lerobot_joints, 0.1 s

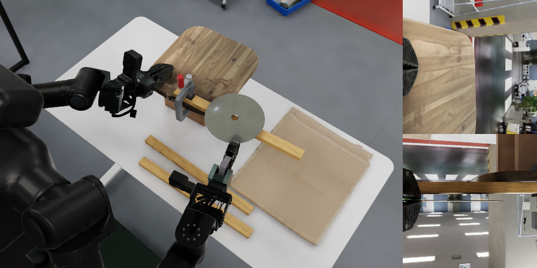R joints 20 -29 -4 -111 62 -10 -6, 500 -269 229, 96 29 2, -1 -1 100, 2. L joints -28 28 -48 -109 52 23 57, 590 76 210, 94 0 -33, 0 -100 1, 0. Camera -68 -611 1270, 41 35 -84, 64 -77 -1
{"right_j1.pos": 19.9, "right_j2.pos": -29.5, "right_j3.pos": -4.3, "right_j4.pos": -111.2, "right_j5.pos": 61.6, "right_j6.pos": -9.9, "right_j7.pos": -5.9, "right_grip.pos": 2, "left_j1.pos": -28.3, "left_j2.pos": 28.1, "left_j3.pos": -48.4, "left_j4.pos": -108.9, "left_j5.pos": 52.1, "left_j6.pos": 22.6, "left_j7.pos": 57.3, "left_grip.pos": 0}

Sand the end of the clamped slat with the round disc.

{"right_j1.pos": 19.1, "right_j2.pos": -35.3, "right_j3.pos": -9.8, "right_j4.pos": -104.0, "right_j5.pos": 55.3, "right_j6.pos": -16.0, "right_j7.pos": -9.5, "right_grip.pos": 0, "left_j1.pos": -28.4, "left_j2.pos": 28.1, "left_j3.pos": -48.4, "left_j4.pos": -109.0, "left_j5.pos": 52.7, "left_j6.pos": 23.3, "left_j7.pos": 57.4, "left_grip.pos": 0}
